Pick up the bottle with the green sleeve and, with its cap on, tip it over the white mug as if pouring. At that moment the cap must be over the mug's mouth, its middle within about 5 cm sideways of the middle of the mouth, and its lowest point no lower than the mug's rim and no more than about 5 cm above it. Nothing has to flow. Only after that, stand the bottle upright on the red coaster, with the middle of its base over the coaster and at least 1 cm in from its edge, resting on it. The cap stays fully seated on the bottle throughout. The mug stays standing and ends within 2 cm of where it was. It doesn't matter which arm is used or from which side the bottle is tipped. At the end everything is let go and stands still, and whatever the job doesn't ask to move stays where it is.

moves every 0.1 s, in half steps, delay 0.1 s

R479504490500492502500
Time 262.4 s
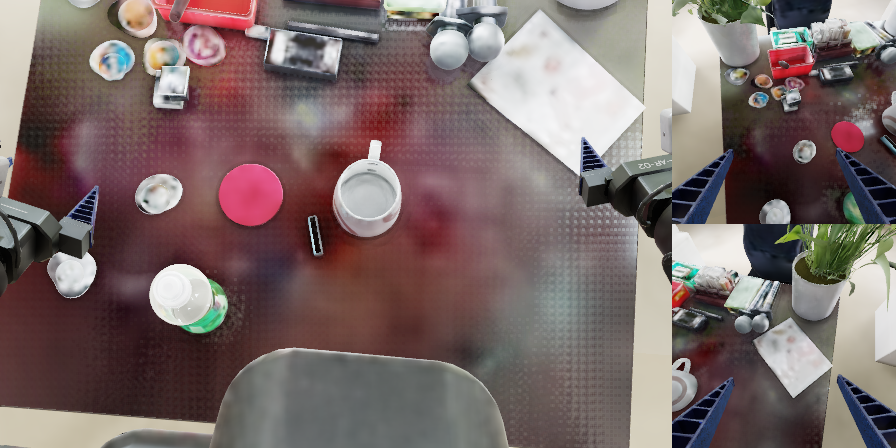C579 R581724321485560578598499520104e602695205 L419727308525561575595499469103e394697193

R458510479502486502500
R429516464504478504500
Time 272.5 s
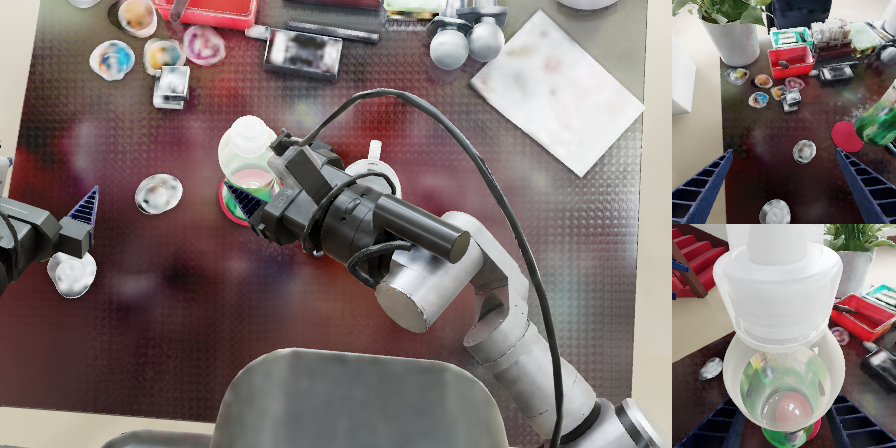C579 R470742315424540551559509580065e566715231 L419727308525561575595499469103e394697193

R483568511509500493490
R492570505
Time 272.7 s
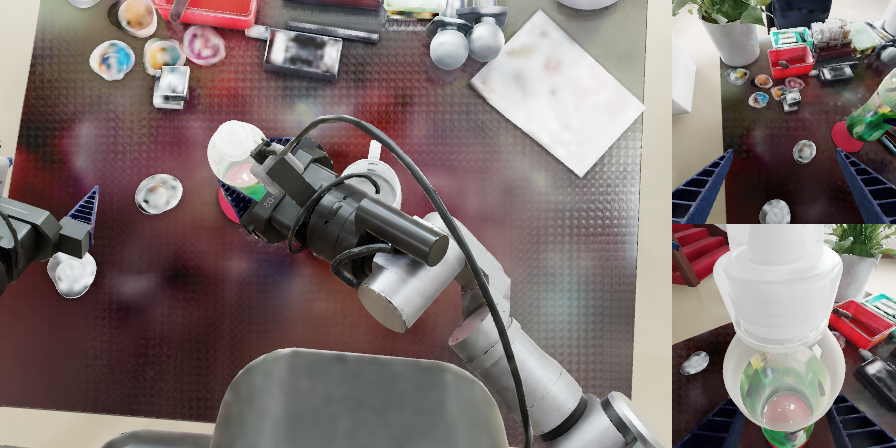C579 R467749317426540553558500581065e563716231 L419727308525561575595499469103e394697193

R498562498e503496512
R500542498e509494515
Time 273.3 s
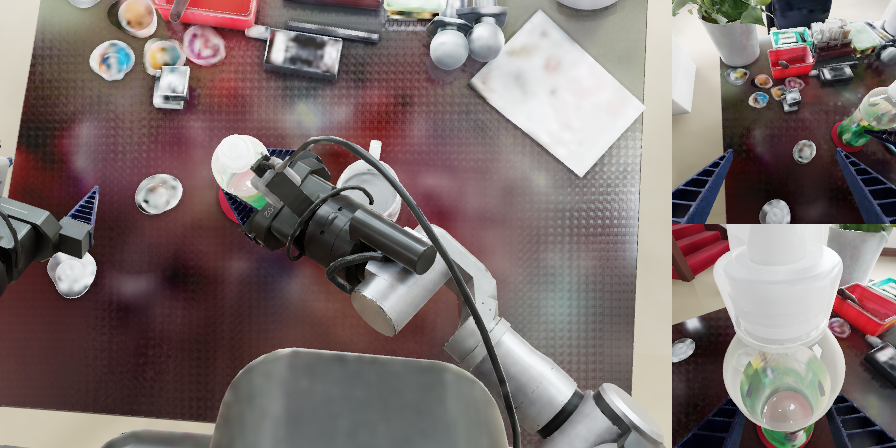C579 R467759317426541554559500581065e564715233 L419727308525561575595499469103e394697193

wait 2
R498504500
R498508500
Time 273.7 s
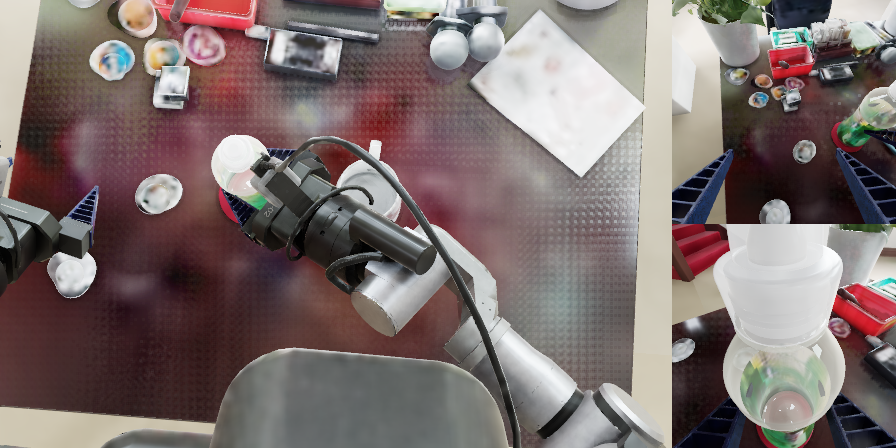C579 R467759317426541554559500581065e564715233 L419727308525561575595499469103e394697193

R500512500
R500512500
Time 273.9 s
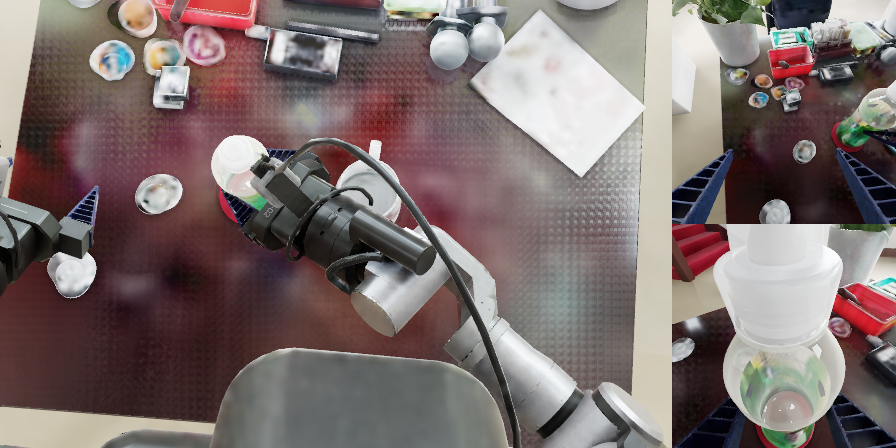C579 R467760317426541554559500581065e563715233 L419727308525561575595499469103e394697193

R500514500
R500500500
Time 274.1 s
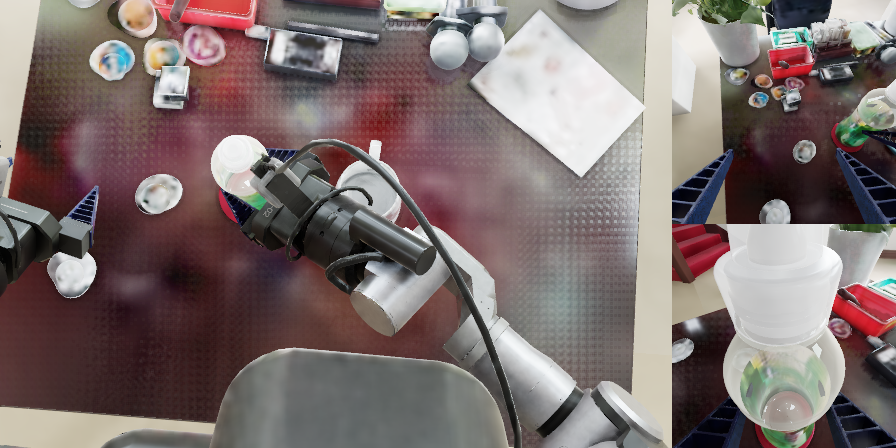C579 R467760318426540554559500581065e563715234 L419727308525561575595499469103e394697193

R500500500500500500490
hold
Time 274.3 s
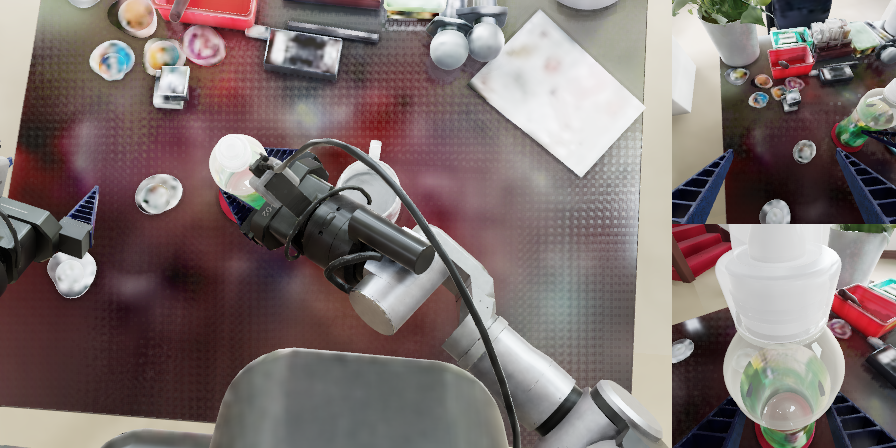C579 R466760318426540554558499581065e563715234 L419727308525561575595499469103e394697193

R502504500
R502502500500500500540
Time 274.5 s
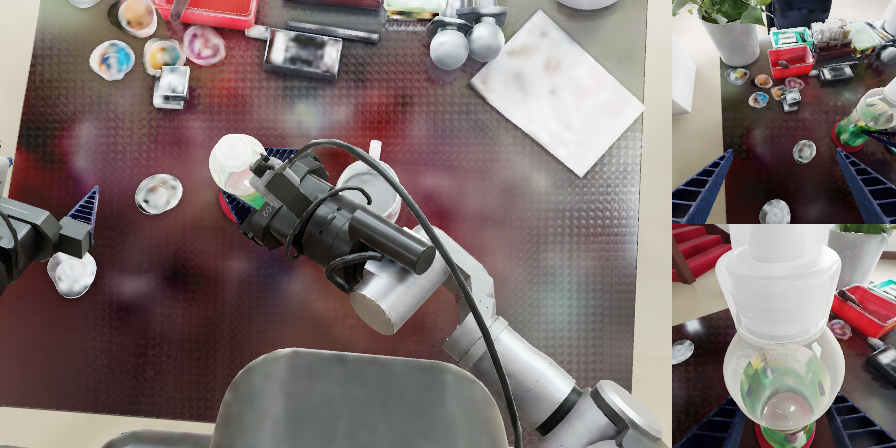C579 R466760318426539554559500581065e563715234 L419727308525561575595499469103e394697193

R504502498500500500540
R504500498500500500533
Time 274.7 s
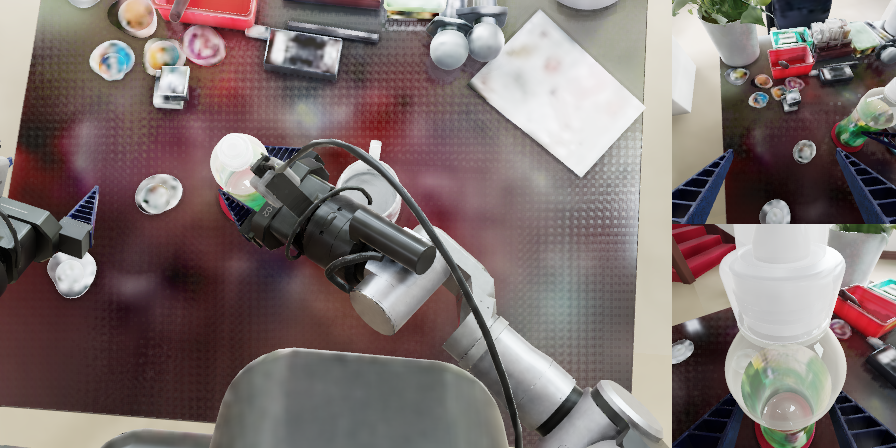C579 R467760318426539554559500581080e563715234 L419727308525561575595499469103e394697193

R506498496500500500513
R517490487
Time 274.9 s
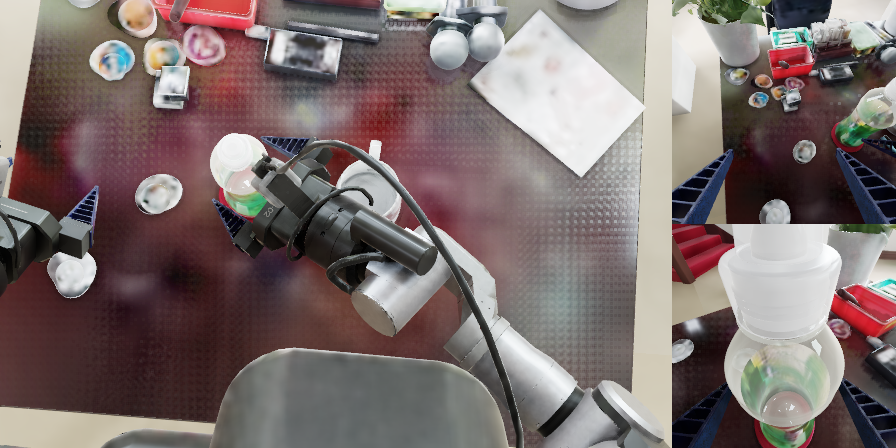C579 R467760317426539554558499581102e564715233 L419727308525561575595499469103e394697193

R528486480
R550468468
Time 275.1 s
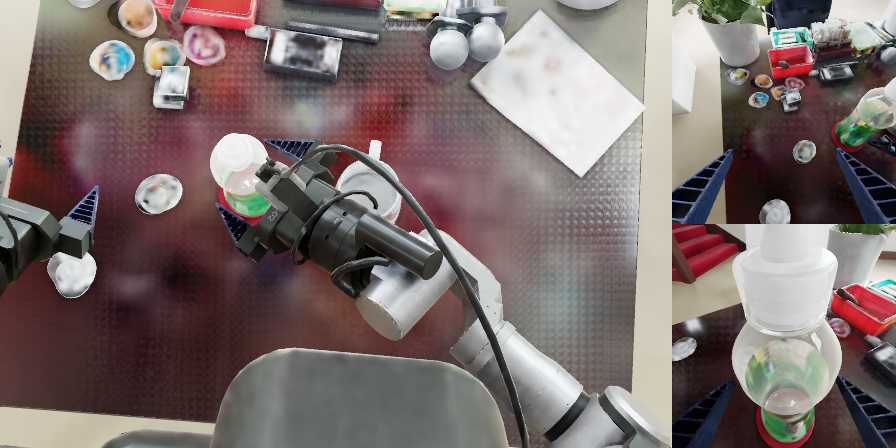C579 R470758315426540554558499581103e567715231 L419727308525561575595499469103e394697193

R565454455
R561442457
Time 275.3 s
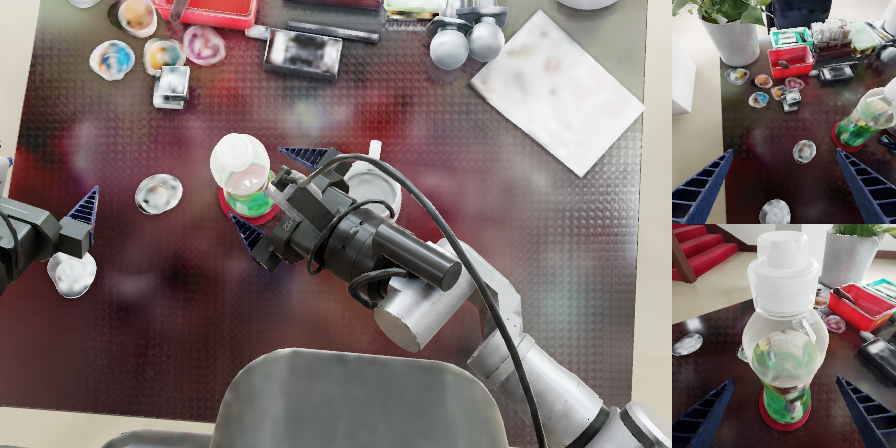C579 R477754310426540554558499581103e573714226 L419727308525561575595499469103e394697193

R551436462
R534444475
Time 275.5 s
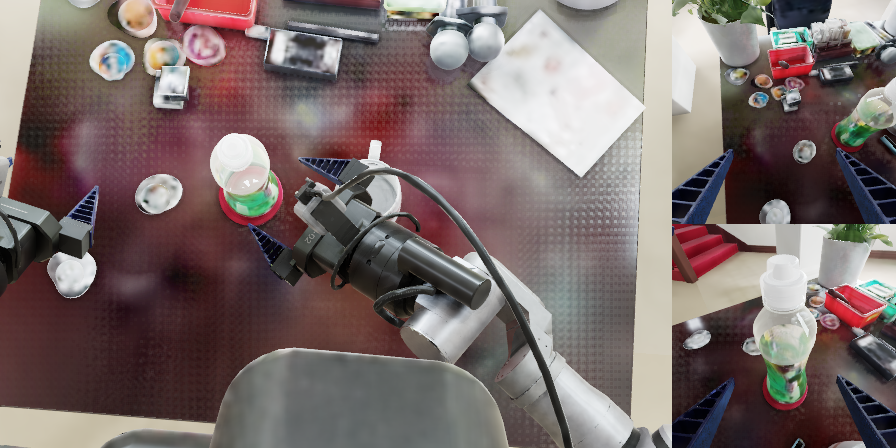C579 R481750307426540554558500581103e578713223 L419727308525561575595499469103e394697193

R521458484
R509478493
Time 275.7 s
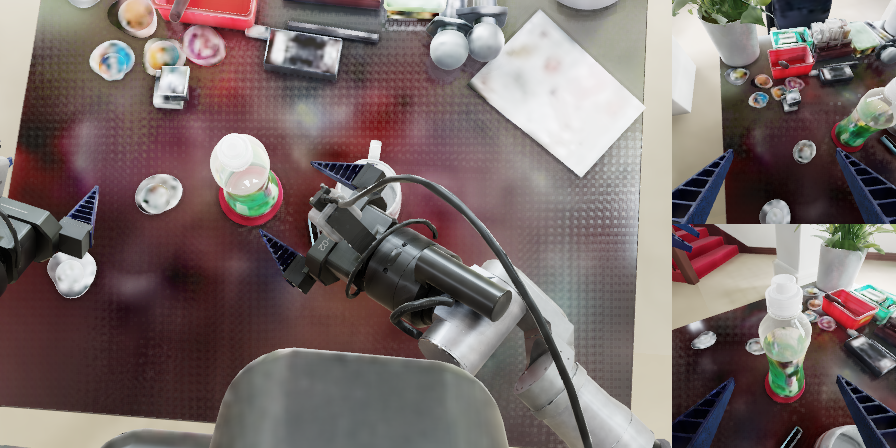C579 R484743305426540554558500581103e581711220 L419727308525561575595499469103e394697193

R504494500
hold
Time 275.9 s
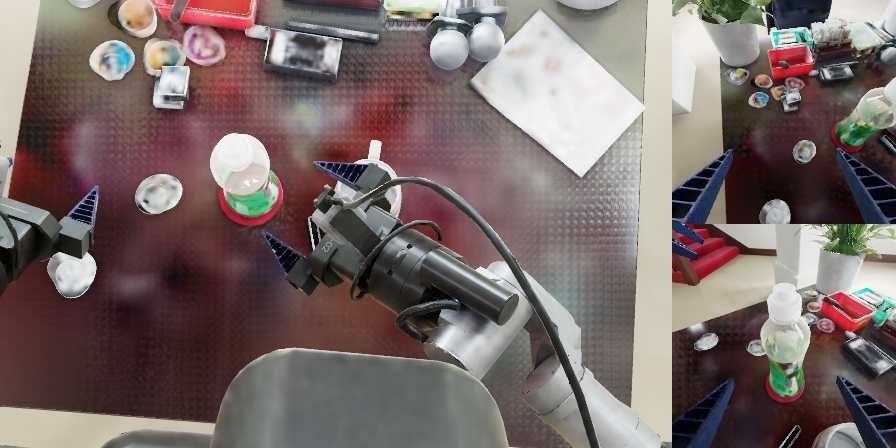C579 R484743304426539554558499581103e582711220 L419727308525561575595499469103e394697193

hold
hold
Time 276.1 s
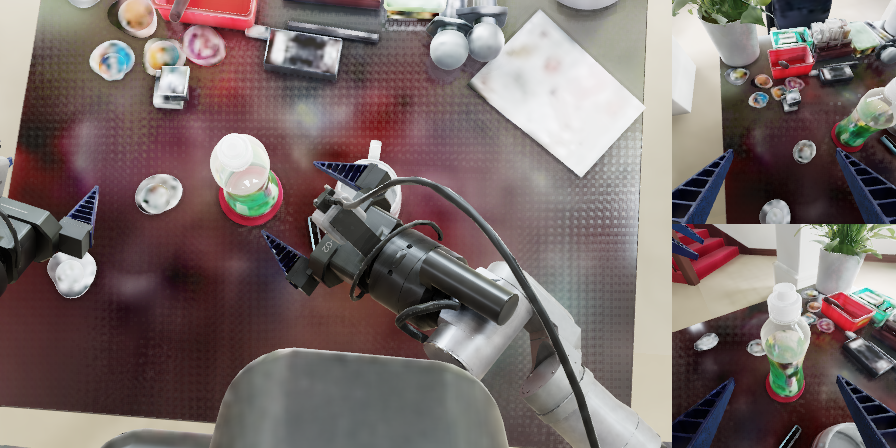C579 R484743304426539554558499581103e582711220 L419727308525561575595499469103e394697193

hold
hold
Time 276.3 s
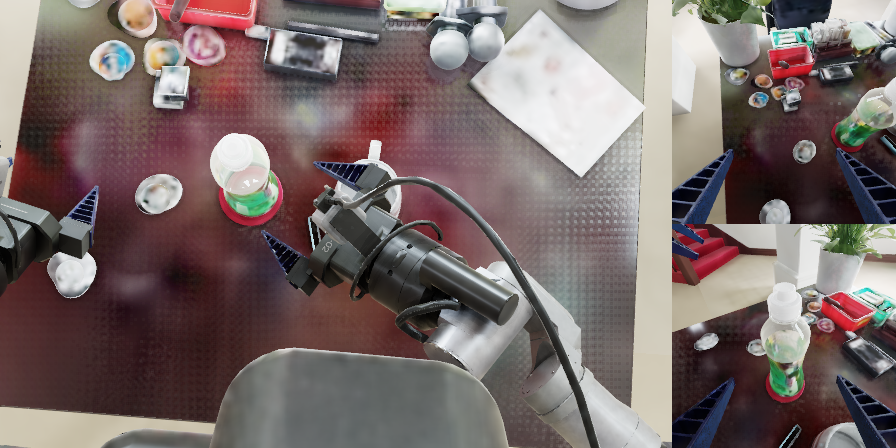C579 R484743304426539554558499581103e582711220 L419727308525561575595499469103e394697193

hold
hold
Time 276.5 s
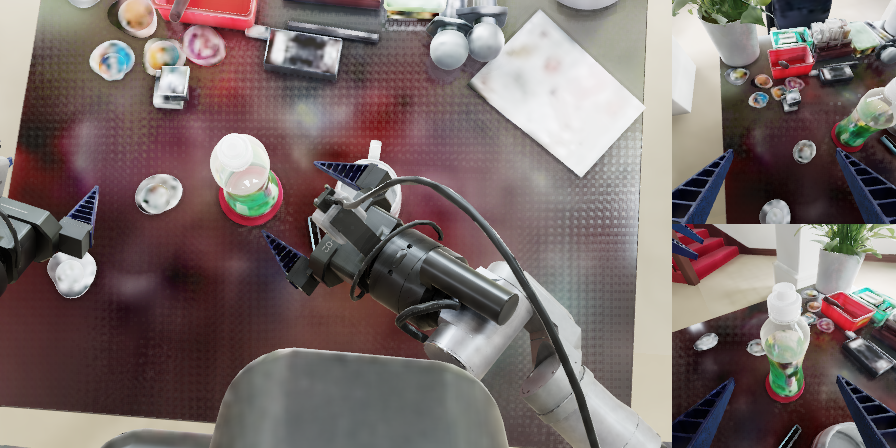C579 R485743304426539554558499581103e582711220 L419727308525561575595499469103e394697193

hold
hold
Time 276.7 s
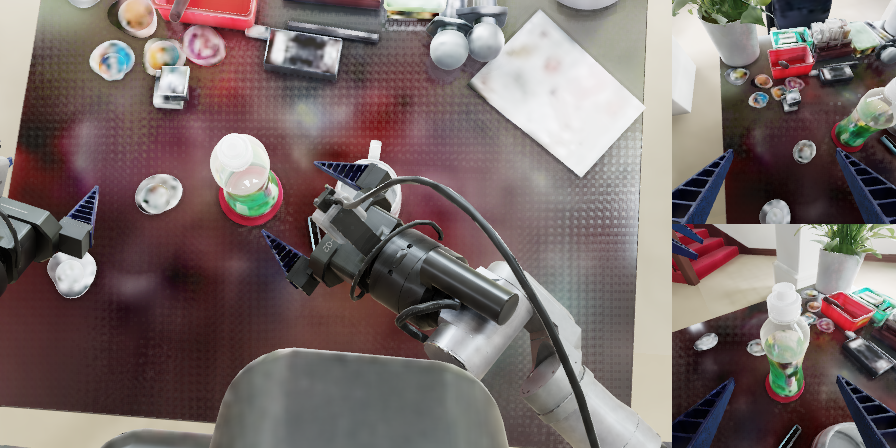C579 R485743305426539554558499581103e582711220 L419727308525561575595499469103e394697193

hold
hold
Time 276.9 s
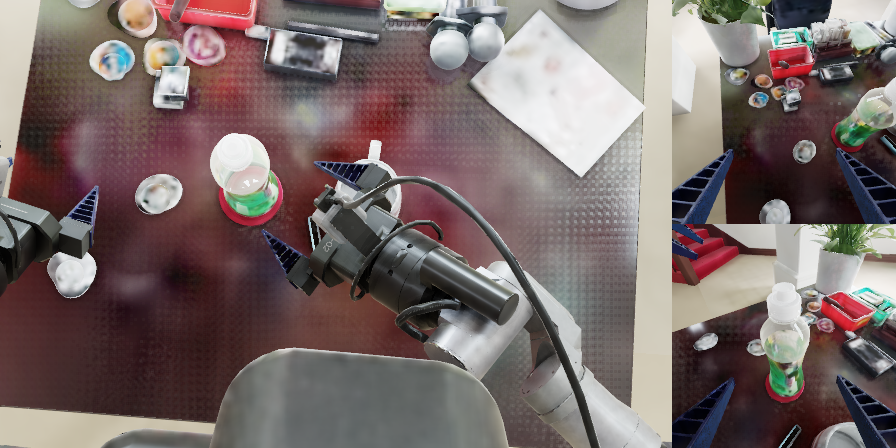C579 R485743305426539554558499581103e582711220 L419727308525561575595499469103e394697193

hold
hold
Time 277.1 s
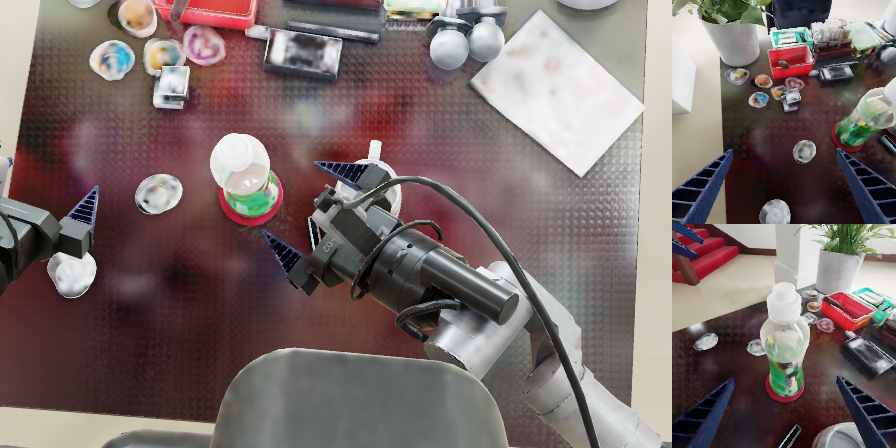C579 R485743305426539554559499581103e582711220 L419727308525561575595499469103e394697193

done
